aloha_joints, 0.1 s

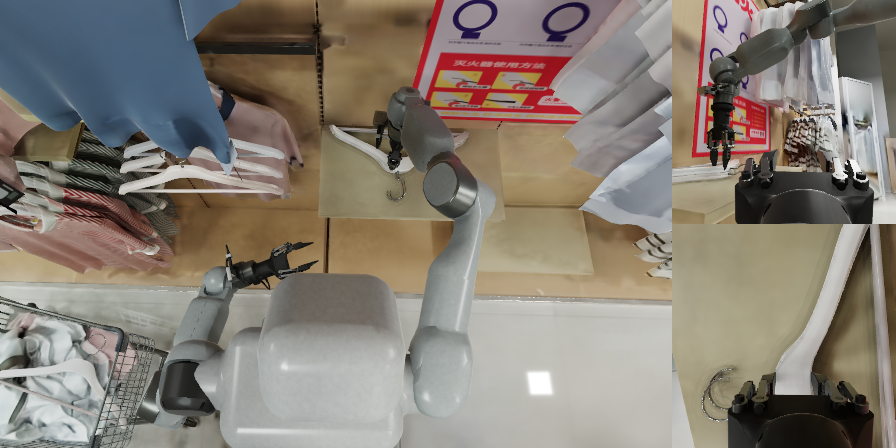R joints 35 77 -116 41 61 -22 -62, 659 -201 39, 1 0 -100, 99 -17 0, 45. L joints 71 -63 -17 -85 -36 -29 67, 346 38 89, 28 -93 26, -96 -29 -3, 55. Camera -9 -47 1312, 34 2 -94, 2 -100 -1
[1.237, -1.102, -0.302, -1.482, -0.620, -0.515, 1.177, 0.61, 0.618, 1.341, -2.032, 0.721, 1.070, -0.379, -1.074, 0.51]

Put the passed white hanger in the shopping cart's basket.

[1.237, -1.102, -0.302, -1.482, -0.620, -0.515, 1.177, 0.61, 0.640, 1.331, -2.033, 0.749, 1.070, -0.387, -1.076, 0.00]
